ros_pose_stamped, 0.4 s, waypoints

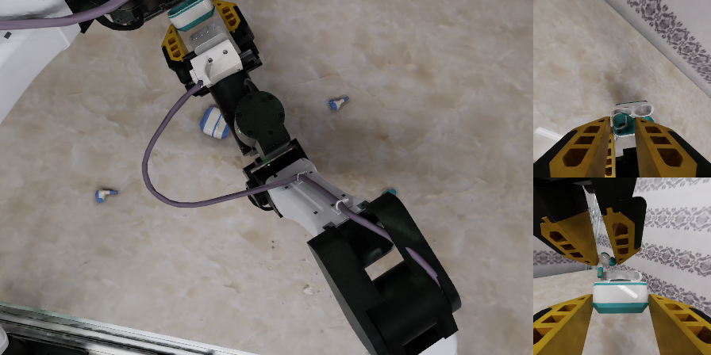R 489 135 156, 77 62 16, 59 -78 21, 59. L 498 176 196, 50 0 -86, 50 -82 29, 23. Camera 154 -24 769, 23 4 -97, 19 -98 0
right_pose: {position: {x: 0.4893, y: 0.1352, z: 0.1557}, orientation: {x: -0.582, y: -0.282, z: -0.743, w: 0.175}}
right_gripper: {position: 0.0588}
left_pose: {position: {x: 0.4981, y: 0.1760, z: 0.1964}, orientation: {x: 0.920, y: 0.293, z: 0.248, w: 0.080}}
left_gripper: {position: 0.0230}

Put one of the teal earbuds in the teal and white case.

right_pose: {position: {x: 0.4893, y: 0.1353, z: 0.1556}, orientation: {x: -0.582, y: -0.282, z: -0.743, w: 0.175}}
right_gripper: {position: 0.0189}
left_pose: {position: {x: 0.4983, y: 0.1739, z: 0.1935}, orientation: {x: 0.921, y: 0.289, z: 0.248, w: 0.077}}
left_gripper: {position: 0.0200}
